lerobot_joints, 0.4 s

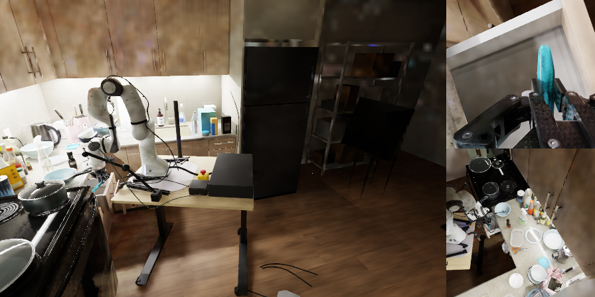R joints 6 14 19 -157 -86 155 20, 310 131 -38, 25 -29 -92, -97 -3 -25, 20. Camera -669 1399 792, 8 -92 -39, -100 -9 0
{"j1.pos": 5.7, "j2.pos": 13.7, "j3.pos": 19.4, "j4.pos": -157.3, "j5.pos": -86.1, "j6.pos": 154.6, "j7.pos": 20.1, "grip.pos": 22}

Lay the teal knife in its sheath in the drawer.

{"j1.pos": 6.4, "j2.pos": 19.6, "j3.pos": 18.6, "j4.pos": -152.4, "j5.pos": -90.9, "j6.pos": 152.0, "j7.pos": 44.0, "grip.pos": 0}
